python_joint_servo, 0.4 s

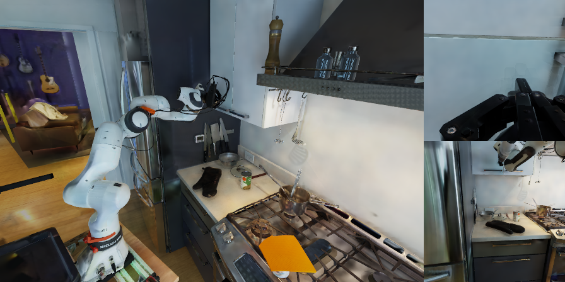R joints 35 36 -45 -69 -28 170 -38, 903 75 606, 94 -25 -22, -22 3 -98, 0. Camera -207 -775 867, 70 60 -38, 65 -76 0
arm.servo_j([0.603, 0.624, -0.779, -1.208, -0.494, 2.974, -0.667])
arm.gripper.move(0.000)

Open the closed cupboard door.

arm.servo_j([1.057, 0.684, -1.306, -1.537, -0.727, 2.918, -0.181])
arm.gripper.move(0.040)
